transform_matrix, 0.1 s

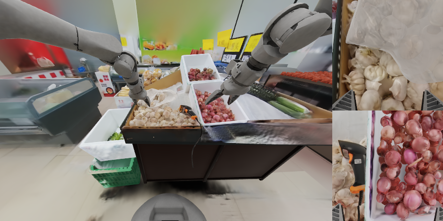R 505 -264 233, 51 2 -86, 3 -100 0, 119. L 644 191 148, 53 2 -85, -11 -99 -9, 89. Base. Camera 46 24 474, 84 0 -54, 0 -100 0
right matrix: 0.859 0.033 0.511 0.505 0.028 -0.999 0.018 -0.264 0.512 -0.001 -0.859 0.233; gripper: 0.119
left matrix: 0.839 -0.113 0.532 0.644 -0.145 -0.989 0.017 0.191 0.524 -0.091 -0.847 0.148; gripper: 0.089
base: 0.000 0.000 0.000

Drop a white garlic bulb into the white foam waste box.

right matrix: 0.858 0.033 0.512 0.505 0.028 -0.999 0.016 -0.264 0.513 0.001 -0.859 0.233
left matrix: 0.880 -0.189 0.435 0.568 -0.189 -0.981 -0.043 0.214 0.435 -0.044 -0.899 0.119; gripper: 0.091
base: 0.000 0.000 0.001
